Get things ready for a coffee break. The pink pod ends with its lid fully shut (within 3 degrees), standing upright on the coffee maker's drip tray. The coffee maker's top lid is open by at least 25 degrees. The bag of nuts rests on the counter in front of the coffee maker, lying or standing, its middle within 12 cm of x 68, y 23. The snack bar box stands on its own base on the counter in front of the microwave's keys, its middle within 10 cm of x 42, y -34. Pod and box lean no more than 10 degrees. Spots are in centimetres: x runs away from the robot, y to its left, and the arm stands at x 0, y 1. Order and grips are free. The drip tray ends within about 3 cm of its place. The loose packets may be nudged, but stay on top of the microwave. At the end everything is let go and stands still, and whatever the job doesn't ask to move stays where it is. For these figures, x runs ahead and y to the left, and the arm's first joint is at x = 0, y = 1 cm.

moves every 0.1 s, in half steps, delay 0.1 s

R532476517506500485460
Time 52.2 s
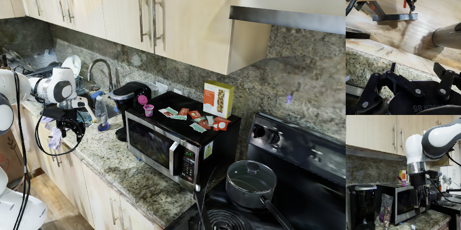C528 R380677511496599489410502543088e366582403

R564452534510500469460
R594428550515502456460
R606414558517504451470
R610408560520504448480
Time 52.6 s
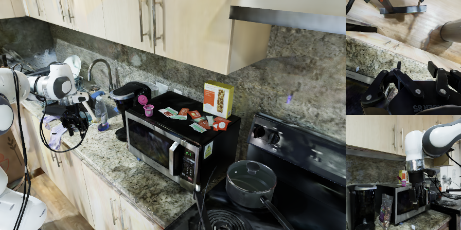C528 R389672515510599493410512542061e366582403

R610408560520504448489
R609410562520504448500
R609410562520504448500
R610412564520504448500
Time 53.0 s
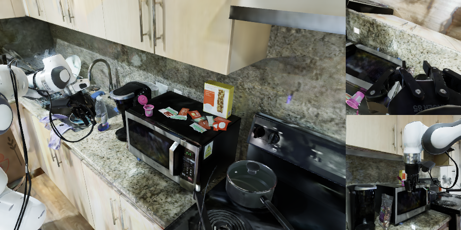C528 R405659523536593502416532545045e365582403

R610414566520504450500
R611416569520504450500
R611416569520504450500
R610416571520502450500
